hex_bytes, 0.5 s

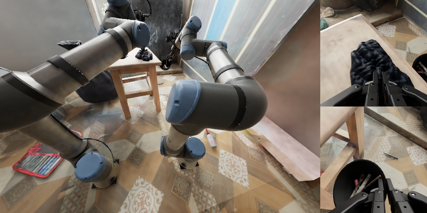R 88 265 787, -29 77 57, 68 -26 68, 8. L -113 179 736, 17 70 69, 97 0 -24, 9. Camera 747, 4 72 69, 100 -5 0

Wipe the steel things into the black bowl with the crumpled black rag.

53F8978FDA3D7C09B8FFF8118007D180080080098F
